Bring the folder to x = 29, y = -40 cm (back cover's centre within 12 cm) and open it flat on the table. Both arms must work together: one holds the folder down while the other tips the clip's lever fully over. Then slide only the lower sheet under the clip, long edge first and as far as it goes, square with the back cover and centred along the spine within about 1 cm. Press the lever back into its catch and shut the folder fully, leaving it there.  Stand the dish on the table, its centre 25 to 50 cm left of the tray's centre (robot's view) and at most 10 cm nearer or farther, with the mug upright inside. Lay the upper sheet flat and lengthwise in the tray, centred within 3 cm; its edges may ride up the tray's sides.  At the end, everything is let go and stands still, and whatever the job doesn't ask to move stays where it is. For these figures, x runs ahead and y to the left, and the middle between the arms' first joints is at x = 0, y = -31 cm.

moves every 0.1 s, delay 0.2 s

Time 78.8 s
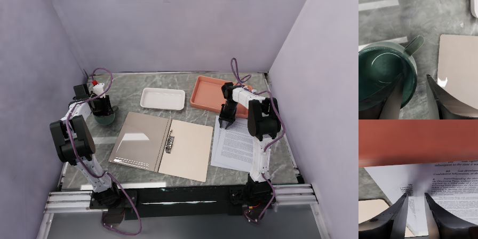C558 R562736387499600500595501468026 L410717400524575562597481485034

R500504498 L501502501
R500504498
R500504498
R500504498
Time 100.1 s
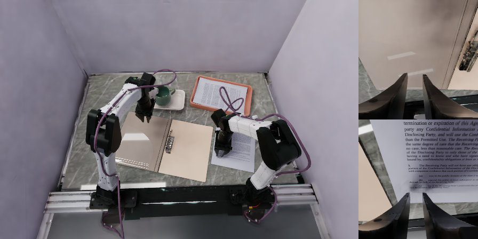C558 R551734345500600498598500481021 L460710381501599513598502480024

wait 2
R494500504500501500500
R488501506500502500500
R483502509
R481506507498504499500
R486508500497503498500
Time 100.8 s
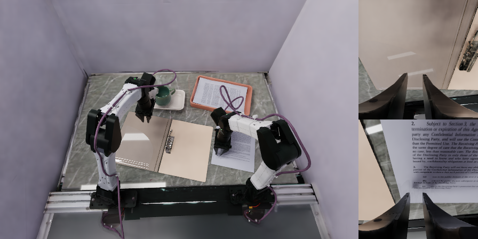C558 R550732348499600501598502480021 L460710381501599513598502480024

R492508496497503498500
R497506494497502498500
R498506495497502498500
R498506495497501498500
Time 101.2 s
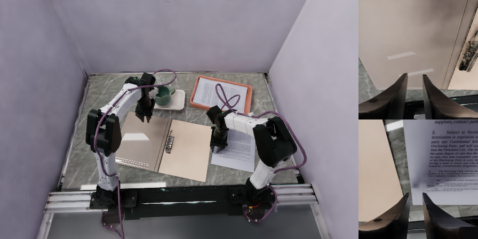C558 R546733350498600501598502479021 L460710381501599513598502480024

R498506495497501498500
R499507495
R499506497
R500506498
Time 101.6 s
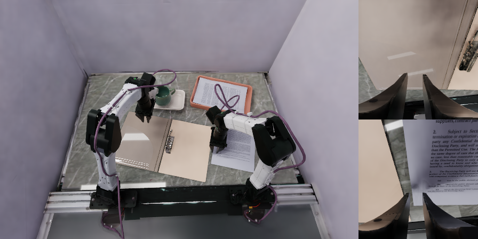C558 R545733350499600500598501478021 L460710381501599513598502480024

R500506499
R500508498
R501509498
R500509499
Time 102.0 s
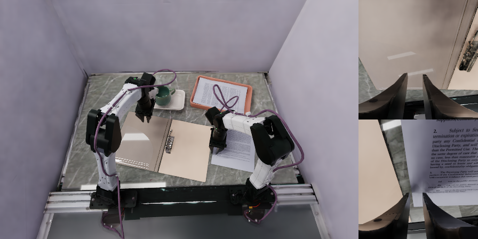C558 R545734349500600499597500477021 L460710381501599513598502480024

R500509499
R501508498
R501507497
R501506497
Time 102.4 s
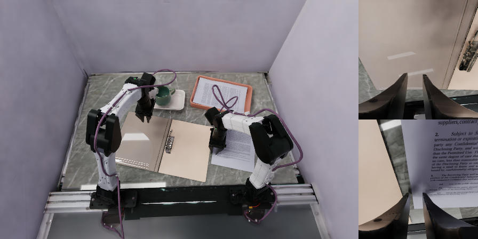C558 R545735349500600499597500477021 L460710381501599513598502480024

R502506496
R502506496
R502506496
R502504496
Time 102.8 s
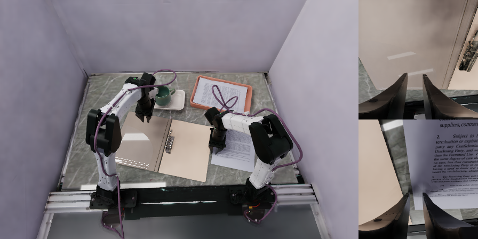C558 R545736350500600499597500477021 L460710381501599513598502480024

R502504496
R502503496
R502503496499500500479
R502503496499500500479
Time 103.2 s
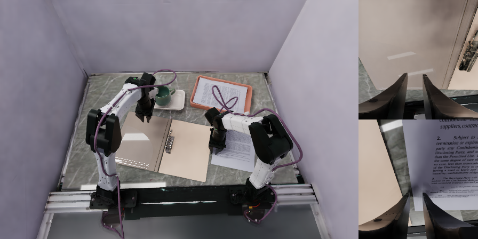C558 R545736350500600500597500477021 L460710381501599513598502480024

R501503497499500500487
R502503496498499500492
R502503496498499500492
R502503496498499500492
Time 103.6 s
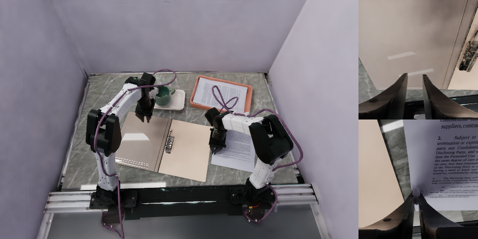C558 R545736350500600500597501477009 L460710381501599513598502480024

R502503496
R502503496
R502503496
R502503496
R502503496
R502503496
R502503496
R502503496
R499496496
R497489496
R491477495
R485466496
R472458495
R462455496
R452462491
R446470486
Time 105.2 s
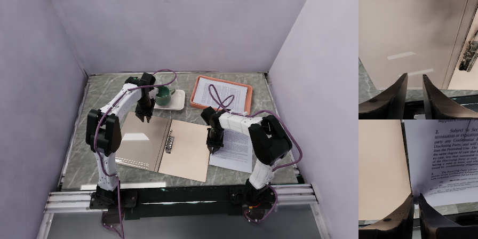C558 R540731348501600498598499480009 L460710381501599513598502480024

R443480485500503501492
R442489486499504500492
R446499489498504499492
R448503492499503500492
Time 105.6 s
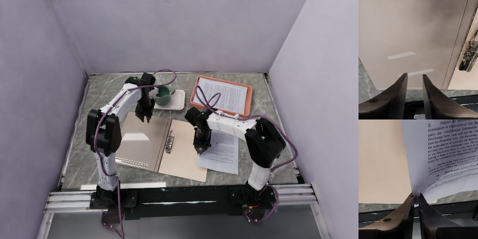C558 R525724345499600501599501483009 L460710381501599513598502480024

R453506496499502500492
R457507499
R462505503500501501492
R466504505
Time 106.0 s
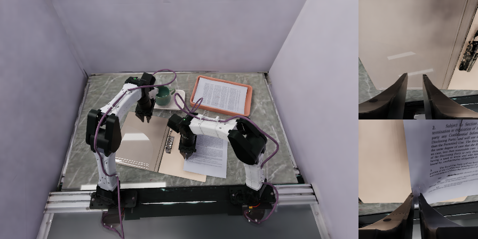C558 R509728340501600499599499484009 L460710381501599513598502480024

R470502506
R473502507
R477500506
R481499506
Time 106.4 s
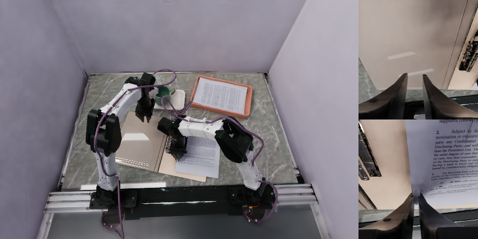C558 R499733340502600499599498484009 L460710381501599513598502480024

R486495505
R491493504
R493493503
R494493503
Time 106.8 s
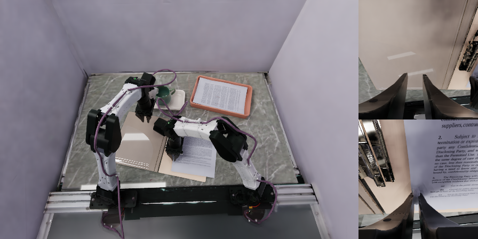C558 R495735341502600499599498483009 L460710381501599513598502480024

R494493503
R494493503
R495494502
R497495501
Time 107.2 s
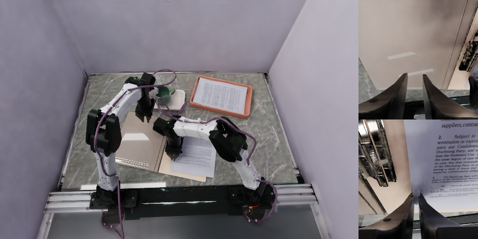C558 R494735341502600499599498483009 L460710381501599513598502480024

R500497499
R501498498
R501499498
hold
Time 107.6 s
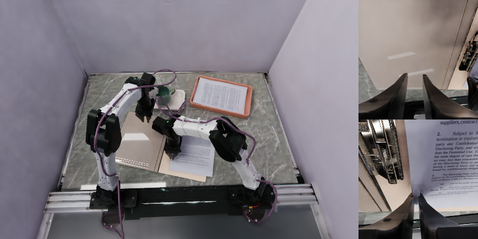C558 R492734342500600500598500483009 L460710381501599513598502480024

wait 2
R497499498
R495499497
R493499496
R491500495
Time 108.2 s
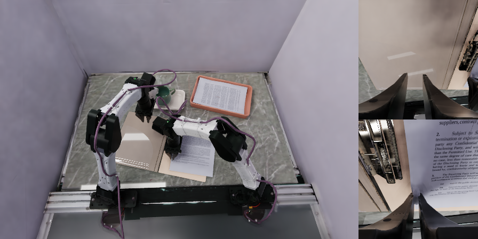C558 R493734342501600500599499483009 L460710381501599513598502480024

R490502495
R490503494
R490504494
R491503494
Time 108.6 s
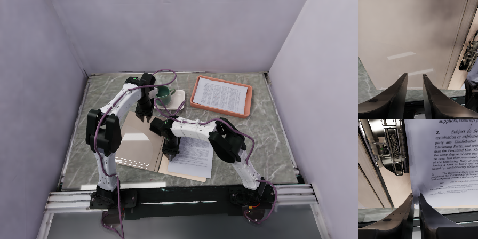C558 R490733340500600500599500483009 L460710381501599513598502480024

R491502497
R491502499
R492502501
R494502501500502500492
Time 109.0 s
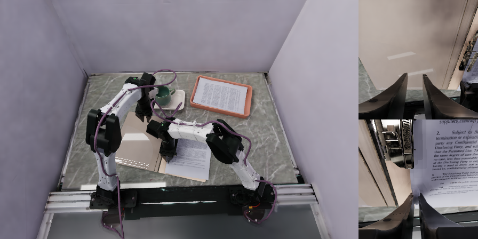C558 R487734338500600500599500483009 L460710381501599513598502480024

R498502500
R499502500
R499502500
R499502500
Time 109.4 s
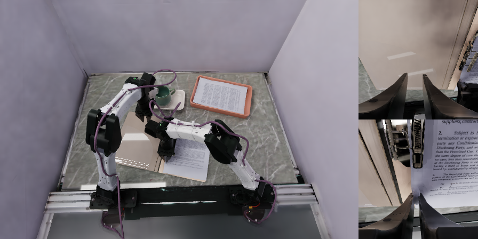C558 R485734338500600500598500482009 L460710381501599513598502480024

R499502500
R499502500
R499502500
R500502501
R499501501
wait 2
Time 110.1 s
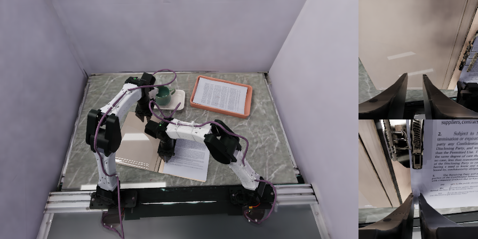C558 R485734338501600500598499482009 L460710381501599513598502480024

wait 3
R500499501500500500514 L500501499500500500511
R500499500500500500510 L500501499500500500511
R500500500500500500509 L500501499500500500508
hold
hold
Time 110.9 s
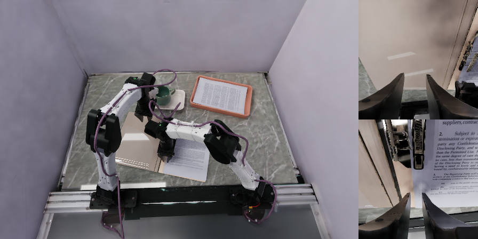C558 R485734338500600500598500482019 L460710382501599513598502480034

hold
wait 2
R501493500
R501486500
R503474501
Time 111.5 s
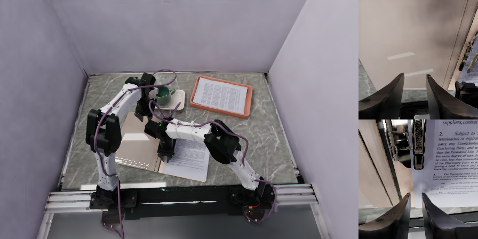C558 R485734338500600500598500482018 L460711381501599513598502480034

R506465501
R527470506500500502500
R546476512501500504500
R563481516502500506500 L508503500500499492500
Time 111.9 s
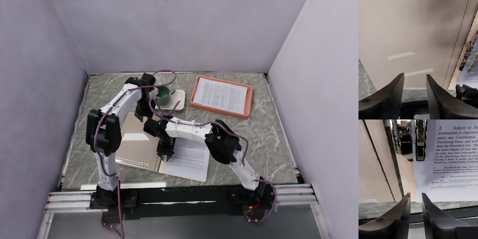C558 R484731339501600500598499482018 L460711381501599513598502480034

R567486525503501508500 L517508500501498484500
R561491528504500510500 L529513501501497472500
R557496526505498510500 L538513503503495463500
R547506521505497509500 L545509508505493456500
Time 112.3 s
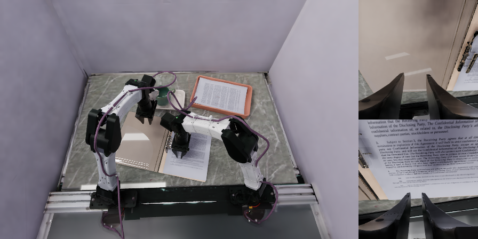C558 R504726342500600497598499478018 L462714380506599511598496480034

R539514517505496509500 L551507512506493452500
R521522512505496507500 L555504514507493450500
R508527509504496506500 L557502516508494449500
R498523508504496505500 L551500516508495455500
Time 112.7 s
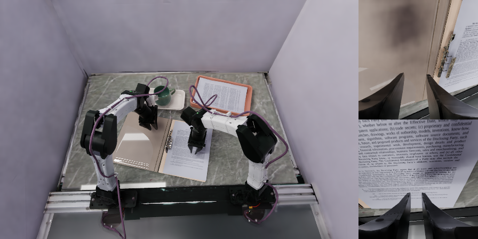C558 R520730347496600498597504476018 L471723377537592511592464488034

R497522508504497505500 L545497518509496461500
R500523505502498503500 L535496519508498472500
R503523503 L526502515506500480500
R503525503 L518506510503501487500
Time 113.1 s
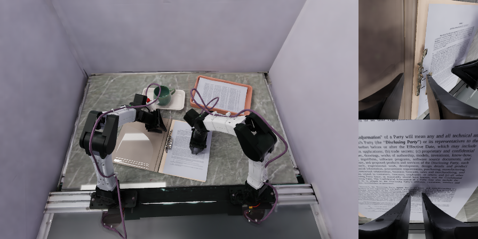C558 R520735349492600500597508478018 L482728378566573519575434492034

R503527504 L514508505502501491500
R503527503 L510506503500502494500
R502527503 L508503501500502495500
R503527503 L507501500500502496500
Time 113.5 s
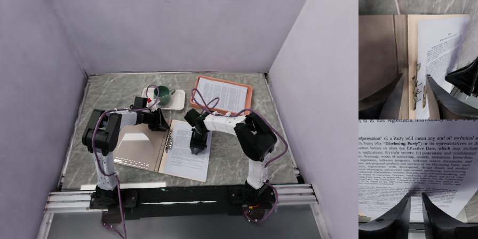C558 R520735349490599499597510479018 L486730381572565523568427491034

R503527503 L507500500500502496500
R503527503 L507501499499502496500
R502527503 L507501498499503496500
R503527503 L506502498499502497500
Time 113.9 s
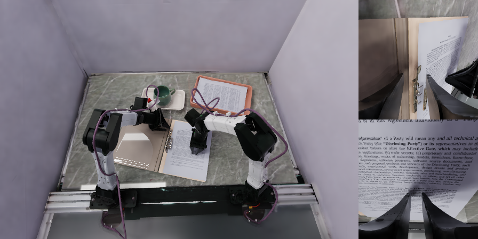C558 R520735349490599499597510479018 L486730382573564524568427490034

R503527503 L504501499499502497500
R503527503 L502499500
R503527503 L501498501
R503527503 L500499502
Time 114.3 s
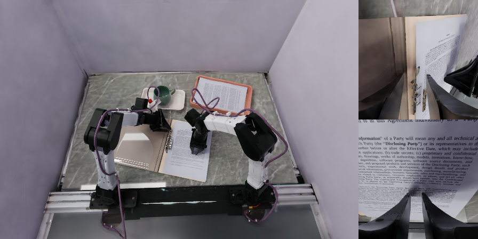C558 R520735349490599499597510479018 L487731381575563522566425490034

R503527503 L499499502
R502527503 L499500502
R503527503 L499499502
R503527503
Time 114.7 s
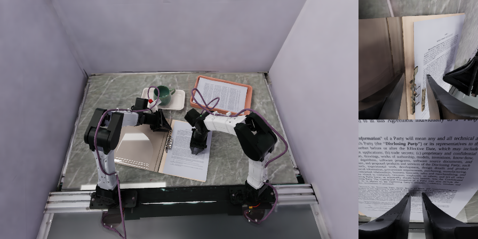C558 R520735349490599499597510479018 L488731381576561521564424490034

R503527503
R503527503
R503527503 L504500500
R503527503 L508499499
R503527503 L513499497500501501500
R503527503 L517499496
R503527503 L517500497
R503527503 L514500500501500501500
R503527503 L507501504
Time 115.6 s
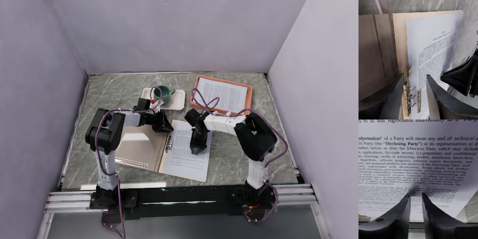C558 R520735349490599499597510479018 L491730380577561519564424489034

R503527503 L504500505
R503527503 L502500505502499502500
R503527503 L502499505503499502500
R503527503 L502499505503499502500
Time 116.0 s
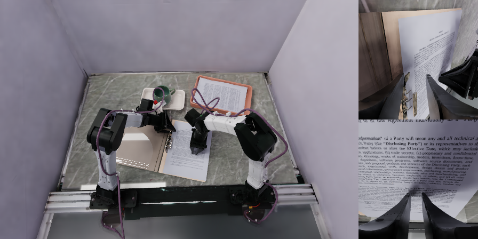C558 R520735349490599499597510479018 L494731378577561518563423489035

R503527503 L501500504502499502500
R503527503 L501496503
R503527503 L501493502
R503527503 L500487497
R503527503 L500481494
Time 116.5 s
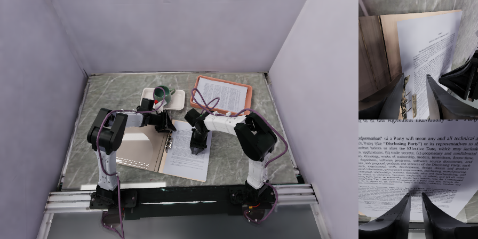C558 R520735349490599499597510479018 L494730379576562519564424488035

R503527503 L499474486
R503527503 L499468480
R503527503 L496467471
R503527503 L493474462
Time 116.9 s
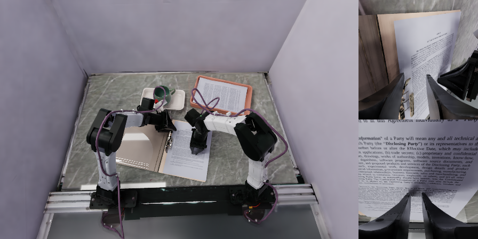C558 R520735349490599499597510479018 L494729379576563519565425489035

R503527503 L490484457
R503527503 L489490455
R503527503 L489498456
R503527503 L490503458
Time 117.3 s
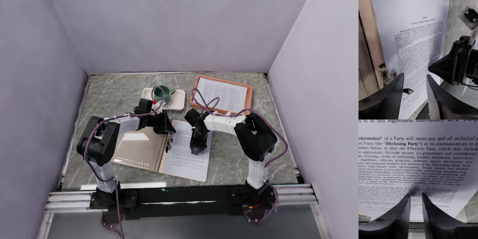C558 R520735349490599499597510479018 L493721370576562521565425487035

R503527503 L492507465
R503527503 L493510470
R503527503 L494512478
R503527503 L494513483
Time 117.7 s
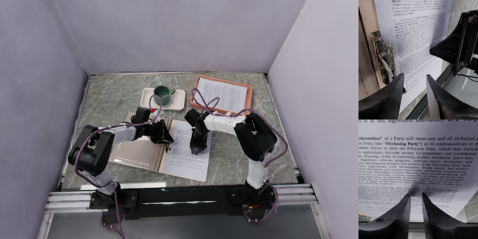C558 R520735349490599499597510479018 L491722359575563519565425489035

R503527503 L495513488503499499500
R503527503 L495515489
R503527503 L495516489
R503527503 L495517489
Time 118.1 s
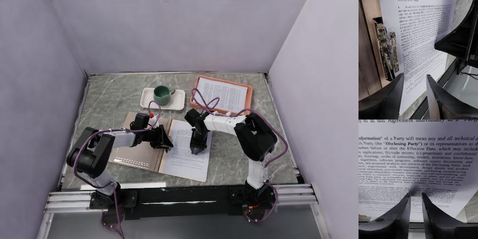C558 R520735349490599499597510479018 L490726354576562519564424488035

R503527503 L495515490
R503527503 L495514491498499502500
R503527503 L495511492498499502500
R503527503 L495509493
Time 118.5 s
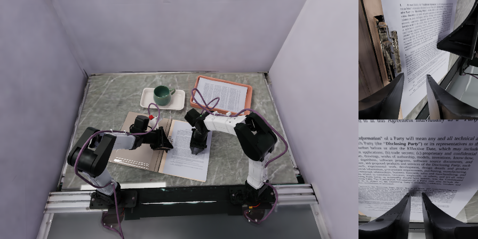C558 R520735349490599499597510479018 L490728353577560521563424486035

R503527503 L495508493
R503527503 L495508492
R503527503 L496507493
R503527503 L498504496
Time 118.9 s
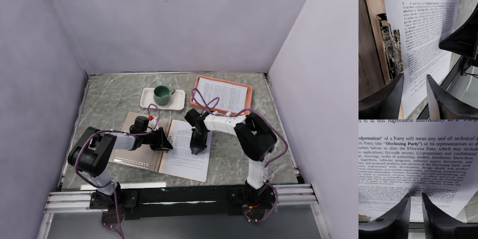C558 R520735349490599499597510479018 L490729353577560521564424486035

R503527503 L498503497
R503527503 L498503497
R503527503 L498503497
R503527503 L498503497
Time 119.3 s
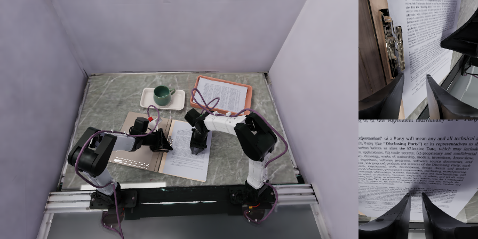C558 R520735349490599499597510479018 L490729352577561521564424487035

R503527503 L498503497
R503527503 L498503497
R503527503 L498503497
R503527503 L498503497
R503527503 L498503498
R503527503 L498503498
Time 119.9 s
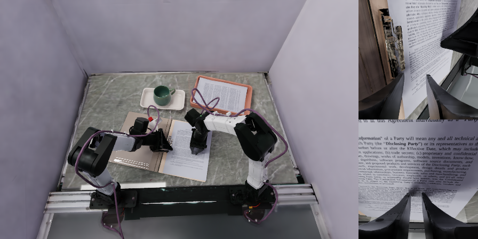C558 R520735349490599499597510479018 L490729352577561521564424487034

R503527503 L498502498
R503527503 L498502498
R503527503 L498502497
R503527503 L498502497
R503527503 L498502498
R503527503 L499496498
R503527503 L499490498
R503527503 L494478500
R503527503 L489466503
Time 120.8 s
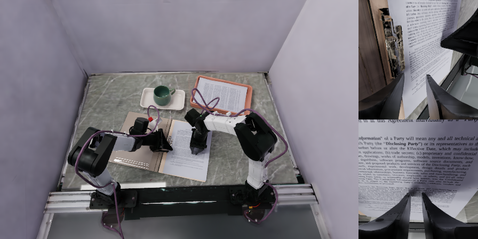C558 R520735349490599499597510479018 L490730352577561521564424487034

R503527503 L472461519501501502500
R503527503 L459457536504502503500
R503527503 L447460551506504505500
R503527503 L441468548504508507500
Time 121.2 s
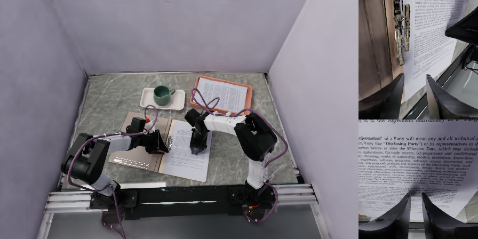C558 R520735349490599499597510479018 L483726350572568518569428493034

R503527503 L439479542501511509500
R503527503 L437485538499512509500
R503527503 L436485538500511510500
R503527503 L434484541501510511500
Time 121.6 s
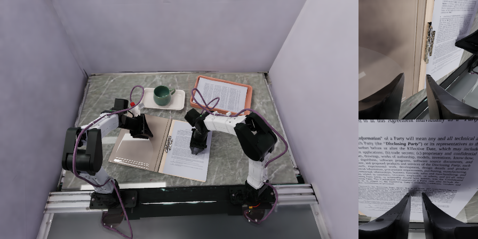C558 R520735349489599499597510479018 L463719366563575518577437492034

R503527503 L433484544502510512500
R503527503 L432485545502509513500
R503527503 L439496539502508512500
R503527503 L446505532501506510500
